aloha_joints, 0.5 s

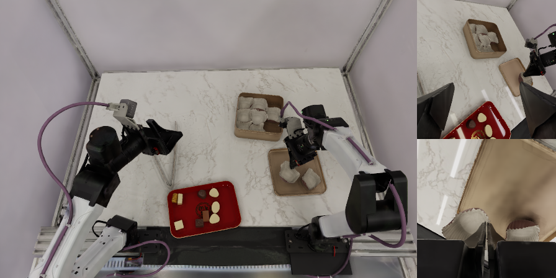R joints 5 83 56 -53 -16 -19, 240 -244 87, 15 30 -94, 46 -86 -20, 2. L joints -18 41 47 -18 18 -28, 243 154 303, 79 -58 -20, -41 -74 53, 87. Camera -160 11 969, 49 3 -87, 1 -100 -3
[-0.316, 0.724, 0.815, -0.306, 0.307, -0.488, 1.00, 0.089, 1.442, 0.979, -0.922, -0.278, -0.330, 0.02]

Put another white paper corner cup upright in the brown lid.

[-0.316, 0.724, 0.815, -0.306, 0.307, -0.488, 1.00, 0.095, 1.466, 0.845, -0.763, -0.275, -0.331, 0.00]
